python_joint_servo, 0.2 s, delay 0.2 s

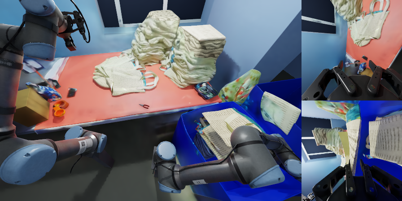R joints -168 -139 -70 -107 152 -51, 232 -915 104, 79 51 -33, -27 -18 -95, 32. L joints -94 -62 -79 -85 118 63, 336 274 694, 64 42 -64, -54 -35 -76, 87. Camera -233 -245 980, 62 10 -78, 16 -99 0
right.servo_j([-2.936, -2.430, -1.213, -1.874, 2.660, -0.886])
right.gripper.move(0.032)
left.servo_j([-1.641, -1.080, -1.382, -1.491, 2.053, 1.106])
left.gripper.move(0.087)

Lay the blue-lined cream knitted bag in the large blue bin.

right.servo_j([-2.900, -2.771, -0.989, -1.766, 2.700, -0.875])
right.gripper.move(0.000)
left.gripper.move(0.088)
